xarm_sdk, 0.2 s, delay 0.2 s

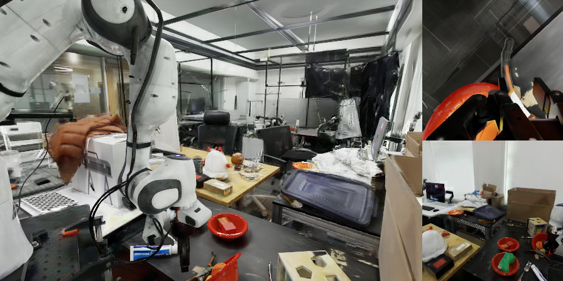R 413 -70 79, 0 0 -100, 42 91 0, 36. Camera 168 -564 577, 56 80 -20, 82 -57 0
arm.set_servo_cartesian([412.6, -69.8, 78.7, 179.7, 0.1, 155.0])
arm.set_gripper_position(345)

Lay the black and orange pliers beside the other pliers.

arm.set_servo_cartesian([400.2, -73.3, 43.4, 180.2, -0.1, 157.1])
arm.set_gripper_position(351)
